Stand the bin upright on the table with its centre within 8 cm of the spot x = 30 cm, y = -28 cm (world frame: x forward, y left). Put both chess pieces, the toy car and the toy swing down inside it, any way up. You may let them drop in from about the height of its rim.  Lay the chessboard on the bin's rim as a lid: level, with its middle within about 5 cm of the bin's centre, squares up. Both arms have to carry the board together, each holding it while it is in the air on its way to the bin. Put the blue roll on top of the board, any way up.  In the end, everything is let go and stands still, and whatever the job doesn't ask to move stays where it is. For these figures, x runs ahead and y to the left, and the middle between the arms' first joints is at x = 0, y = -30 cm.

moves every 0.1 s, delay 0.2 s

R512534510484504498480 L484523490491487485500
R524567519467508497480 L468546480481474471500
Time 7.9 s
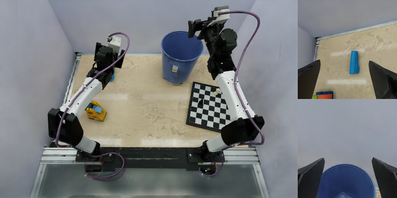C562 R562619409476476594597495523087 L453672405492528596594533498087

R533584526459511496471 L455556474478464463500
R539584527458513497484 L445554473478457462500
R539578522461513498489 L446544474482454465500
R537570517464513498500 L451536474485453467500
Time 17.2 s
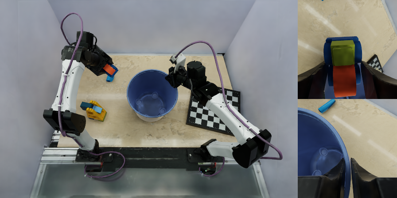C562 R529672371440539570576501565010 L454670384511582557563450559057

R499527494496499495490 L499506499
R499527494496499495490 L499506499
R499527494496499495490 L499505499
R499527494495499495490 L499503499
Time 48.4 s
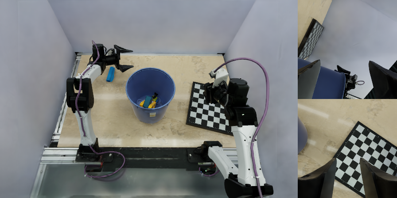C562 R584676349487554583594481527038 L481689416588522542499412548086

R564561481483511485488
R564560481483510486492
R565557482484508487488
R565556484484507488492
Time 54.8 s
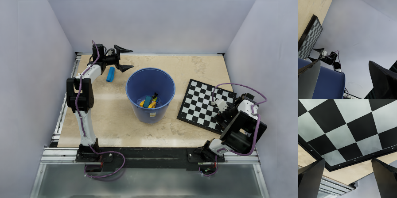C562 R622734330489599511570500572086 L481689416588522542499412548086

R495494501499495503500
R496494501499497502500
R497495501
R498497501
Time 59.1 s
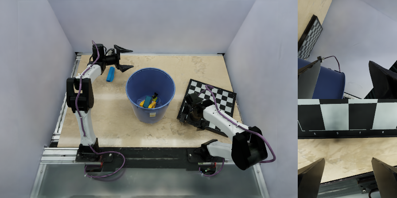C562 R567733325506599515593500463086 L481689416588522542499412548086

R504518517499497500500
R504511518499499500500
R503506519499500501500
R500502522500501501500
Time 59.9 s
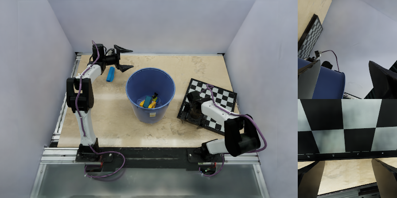C562 R570740332507599510591497459086 L481689416588522542499412548086

R499496533504505500500
R500497523503504500500
R501497514501503499500
R500484500499500498500
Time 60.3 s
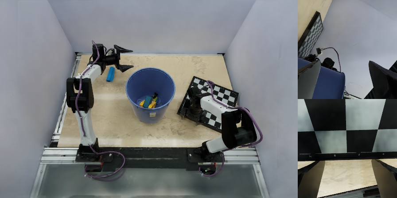C562 R570740338507599510590498457086 L481689416588522542499412548086

R499470490497498498500
R510458486496488497500
R521451484495478497500
R541459486494469496500
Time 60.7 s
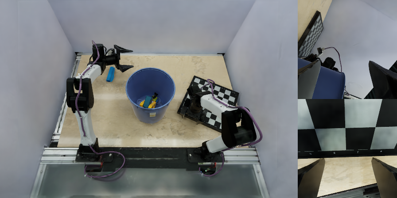C562 R571735337508599509590497457086 L481689416588522542499412548086

R556471488492464495500
R565480488490462495500
R564482489490459495500
R562481493491457496500
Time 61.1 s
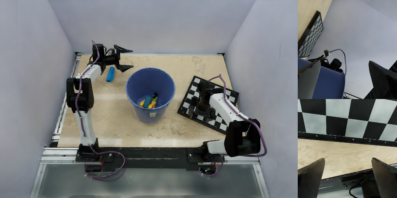C562 R586726334510599507597492479086 L481689416588522542499412548086

R561480495493457497500
R560482496493456497500
R559484497493456498500
R555489500494454500500
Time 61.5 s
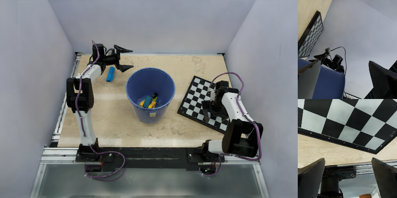C562 R605723332511599503599488511086 L481689416588522542499412548086

R551494502494453502500
R544503505495451506500
R538510509497450508500
R531517515501448512500
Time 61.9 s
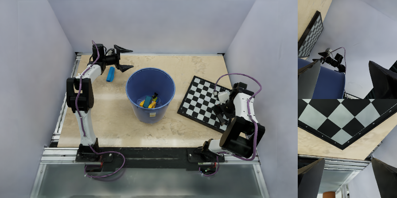C562 R622721328511599500589490545086 L481689416588522542499412548086

R527522519505448514500
R521527515506455515500
R517529510507463516500
R509520510507474512500
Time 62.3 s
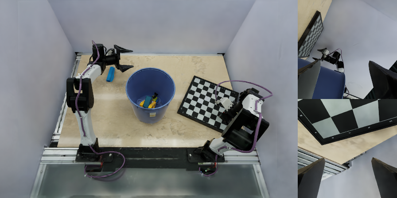C562 R632728328499600499564502577086 L481689416588522542499412548086

R502512511506483509500
R496504512505489506500
R493502512504493505500
R493502510503495505500
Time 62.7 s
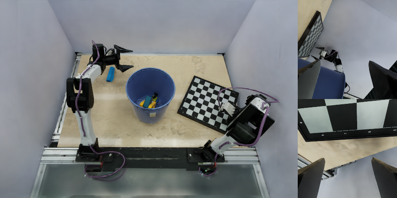C562 R636733328492600501550503587086 L481689416588522542499412548086

R494502509503496505500
R494501508502497504500
R496500506502498503500
R498498504
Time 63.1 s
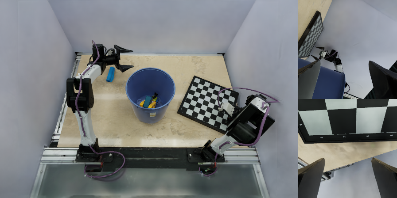C562 R635734329489599503547503588086 L481689416588522542499412548086

R500497502
R500498500
hold
R500500498
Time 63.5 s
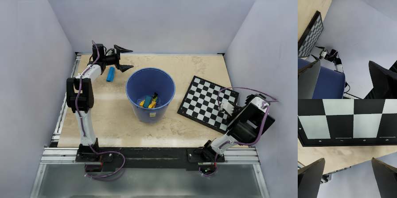C562 R634734331488599505545501589086 L481689416588522542499412548086

R499500497
R500500498
hold
hold
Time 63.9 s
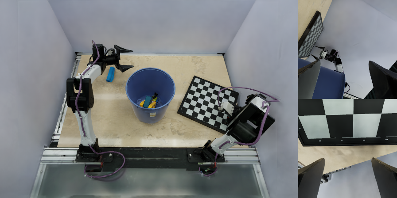C562 R634734331488599505545501589086 L481689416588522542499412548086

hold
R501510500500501498500
R501520500501501497500
R492521501500502499500
R481521500499504501500
R472513503500508503500
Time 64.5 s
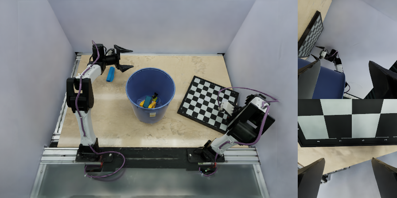C562 R634736331488599505546501589086 L481689416588522542499412548086

R467508503502512504500
R462505503503516504500
R457504504504517505500
R453504508504519504500
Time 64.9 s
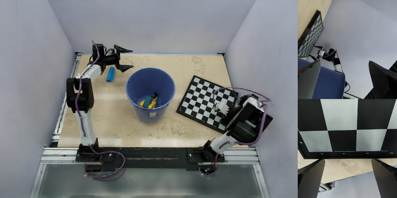C562 R627738332488599504550503586086 L481689416588522542499412548086

R452504510503520503500
R450505512503521503500
R451505514504521503500
R451505515504522503500
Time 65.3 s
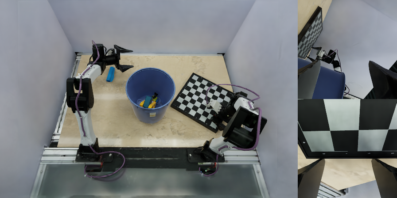C562 R614738333488599505560503580086 L481689416588522542499412548086

R452505517504522502500
R452505520504522502500
R453504523505522502500
R454504526505522501500
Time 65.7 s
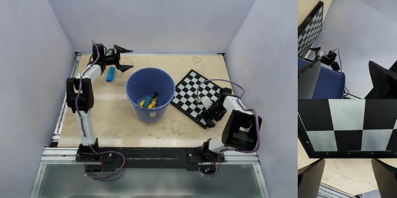C562 R600738337489599505570504571086 L481689416588522542499412548086

R455504530505522501500
R456504536505523500500
R456502542507523500500
R456502545508523500500
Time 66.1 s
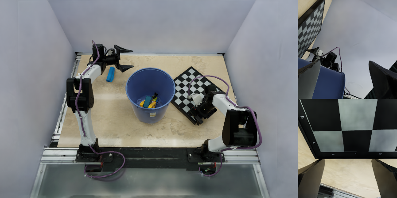C562 R586738340490599504579505561086 L481689416588522542499412548086

R457500548508523500500
R458500552508523499500
R458500554508523499500
R459500556508522498500
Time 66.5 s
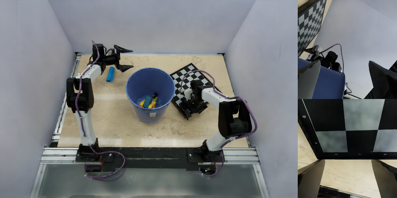C562 R572739349491600504587506548086 L481689416588522542499412548086

R459500557508520498500
R478500562507517498500
R496502565507514498500
R521502565506510499500
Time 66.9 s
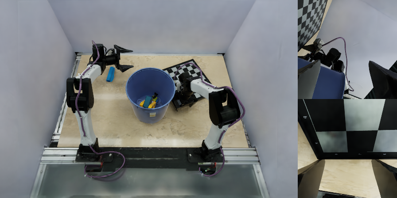C562 R559739363493600506594504535086 L481689416588522542499412548086

R538502562506507499500
R546501556507504499500
R545501549507501498500
R536500541508498498500
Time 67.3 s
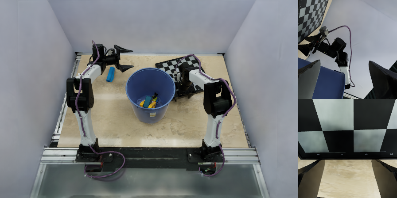C562 R566739380493599508597504525086 L481689416588522542499412548086

R530501537508497498500
R525501536508496499500
R523501538509496499500
R517501537510497499500
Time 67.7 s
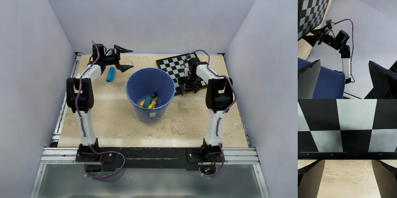C562 R575739387493599510596504526086 L481689416588522542499412548086

R511501533511499499500
R506490526519499501500
R506478524528500503500
R506471524539500506500
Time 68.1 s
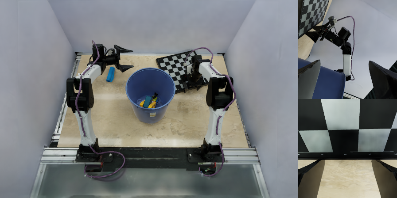C562 R578739392493599512596504528086 L481689416588522542499412548086

R504460528548499509500
R504454531553499510500
R503456533556499510500
R502463532555499510500
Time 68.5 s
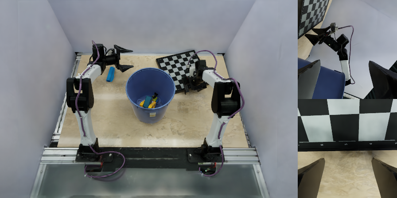C562 R580736389486592538596503528086 L481689416588522542499412548086

R501467529555498510500
R502471526552499509500
R502472523551500509500
R502478521543501508500
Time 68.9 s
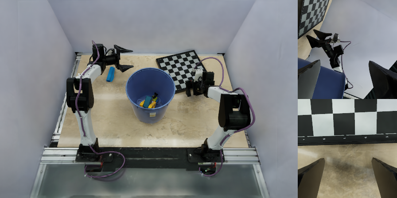C562 R580737388479571567596501529086 L481689416588522542499412548086

R501485518536501507500
R500492519524502505500
R499497517513502503500
R499498516506503503500
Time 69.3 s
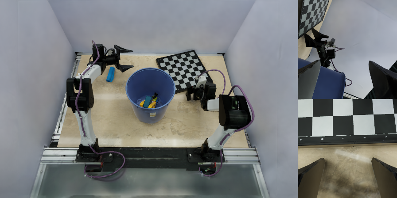C562 R580739391475548584596499529086 L481689416588522542499412548086

R500498517503504502500
R498497518502507502500
R495496515502511501500
R487496513502515501500
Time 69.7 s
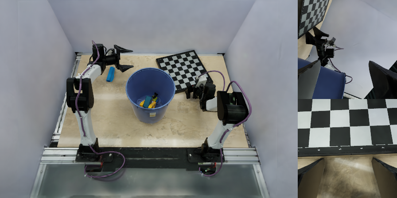C562 R580739395475545586596499528086 L481689416588522542499412548086

R481496512502519501500
R475498512502520501500
R473500511501520501500
R477502508499518500500
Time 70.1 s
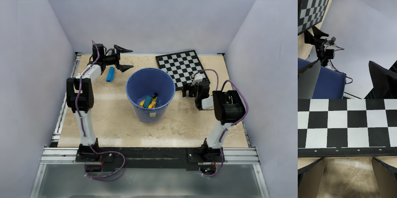C562 R572739397483546587598499519086 L481689416588522542499412548086

R481504504496517500500
R484504501495515499500
R483505500494513499500
R486505502493509499500
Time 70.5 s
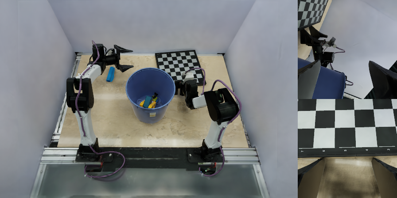C562 R562739398493549587600498509086 L481689416588522542499412548086

R490505504492506500500
R498505506491505500500
R502504508491504500500
R503500513494504500500
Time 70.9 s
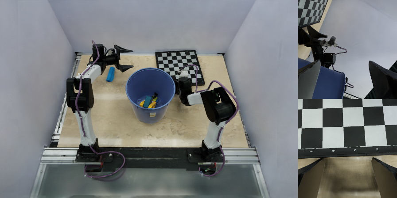C562 R557739399497556583600498505086 L481689416588522542499412548086

R503495518497504501500
R504495515500504501500
R504495513503503501500
R504495513505503501500
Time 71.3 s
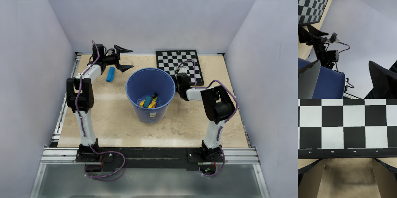C562 R556739401498563577600498505086 L481689416588522542499412548086

R504494513506503501500
R504494513506503501500
R504494513506503501500
R504494513506503501500
R504494513506503501500
R503467532520505505500 L517510506499504498500
R501440552535508509500 L534521512499508496500
R501424558540508511500 L549533517499510494500
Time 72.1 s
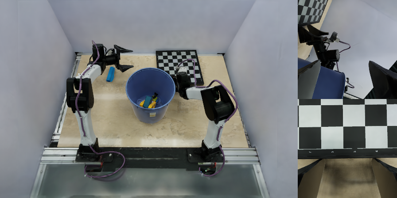C562 R556739401498564577600498505086 L481689416588522542499412548086

R501408562545509512500 L559544517497513494500
R502389563547509512500 L561546513497512494500
R501368568551509513500 L557540515500510494500
R501368567548508512500 L552536514503507494500
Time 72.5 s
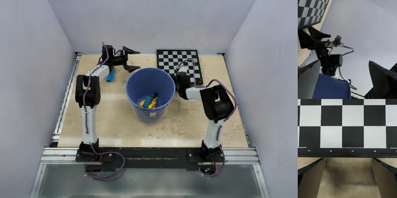C562 R555739403498561579600501502086 L497701421593519532501414550086

R501368567545507511500 L552537513504506494500
R501367567542506509500 L536528507503504496500
R501367567539506509500 L521518503501502498500
R502367567537505508500 L507506502
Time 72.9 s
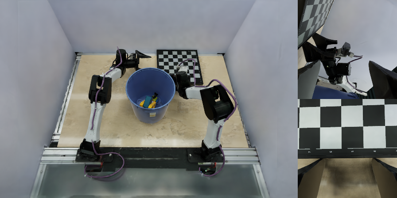C562 R555739403499563577600501500086 L512713425596514525500412548086

R502368567536505509500 L500497504
R502369568536505509500 L499497505
R501371569535504508500 L499498505
R502373571535504508500 L499498505
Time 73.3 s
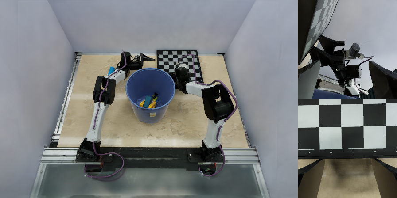C562 R555735403500572570600499501086 L515716424596514523501413549086

R502376572535504508500 L499498505
R502381574536504507500 L499500504
R502387575536504507500 L499503503
R502394576535504506500 L498505502
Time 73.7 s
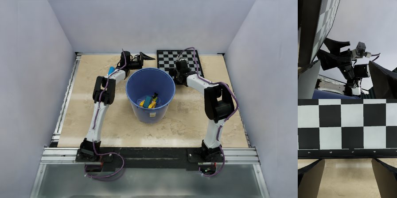C562 R555727404500578563600499500086 L515714424596513524500412547086

R503403576534504506500 L498506501
R503413575533504505500 L499505501
R503425574531504505500 L499504500
R503435572529503505500 L500502500
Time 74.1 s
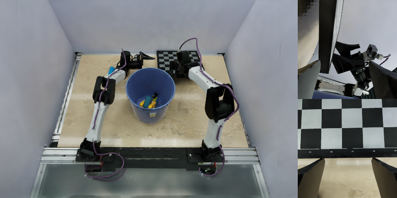C562 R555715407500579561600500500086 L515714425596513525500412548086

R504441571528503504500
R504446570528503504500
R504450570528503504500
R504454568529503504500
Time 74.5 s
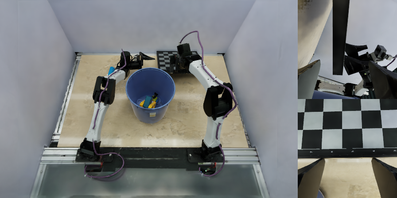C562 R555709409500581558600500500086 L515715425596513525500412548086

R504457567530503504500
R504459566532503504500
R504459566532503504500
R504460566532503504500
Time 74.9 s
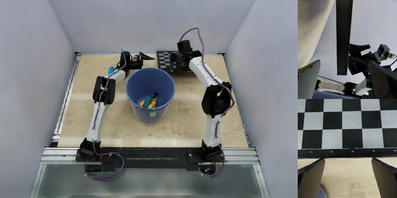C562 R555708410500583556600500500086 L515715425596513525500412548086

R504459566532503504500
R504459566532503504500
R504459566532503504500
R504459566532503504500 L511504504499498501500
R504459566532503504500 L522509510499496502500
R504459566532503504500 L532512511499495503500
R504459566532503504500 L539517509498495503500
R504459566532503504500 L545517503497497503500
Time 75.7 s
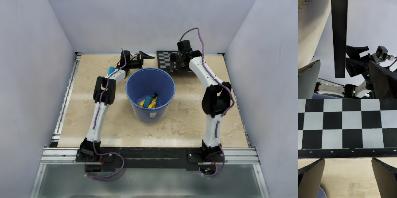C562 R555708410500583556600500500086 L517715429595513529498411545086

R504459566532503504500 L545515503498497503500
R504459566532503504500 L531509501499498502500
R504459566532503504500 L516505500499499501500
R504459566532503504500 L506503499
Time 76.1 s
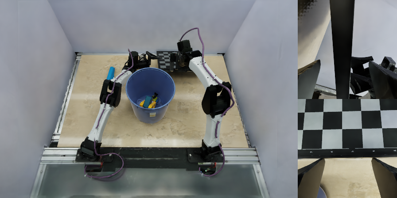C562 R555708410500583556600500500086 L530718430594514530499410544086

R504459566532503504500 L501502500
R504459566532503504500 L501502500499499500460
R504459566532503504500 L501503500499500500460
R504459566532503504500 L501503500499500500460
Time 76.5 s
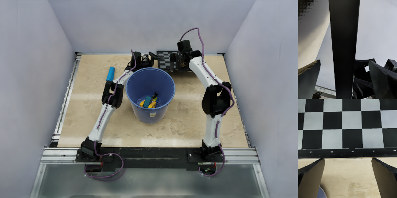C562 R555708410500583556600500500086 L531718429594515530500411545076

R504459566532503504500 L501503500499500500460
R504459566532503504500 L501502500499500500460
R504459566532503504500 L501501500500500500473
R503459566532503504500 L501502499498500500478
